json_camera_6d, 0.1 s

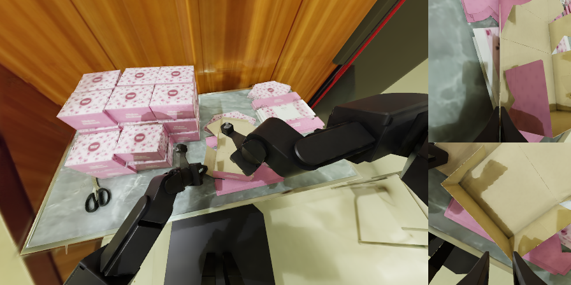R 88 64 400, -9 43 90, 73 -59 35, 20. L -35 99 486, 59 -11 80, 78 -20 -59, 1. Base. Camera 518, 0 -50 -86
{"right": {"position": [0.088, 0.064, 0.400], "rotation": [-0.678, -0.688, 0.258, 0.730, -0.587, 0.351], "gripper": 0.020}, "left": {"position": [-0.035, 0.099, 0.486], "rotation": [-0.224, -0.974, 0.035, 0.779, -0.201, -0.594], "gripper": 0.001}, "base": [0.000, 0.000, 0.000]}

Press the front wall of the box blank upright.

{"right": {"position": [0.085, 0.057, 0.407], "rotation": [-0.675, -0.684, 0.277, 0.733, -0.581, 0.354], "gripper": 0.021}, "left": {"position": [-0.035, 0.099, 0.486], "rotation": [-0.224, -0.974, 0.036, 0.779, -0.201, -0.594], "gripper": 0.000}, "base": [0.000, 0.000, 0.000]}
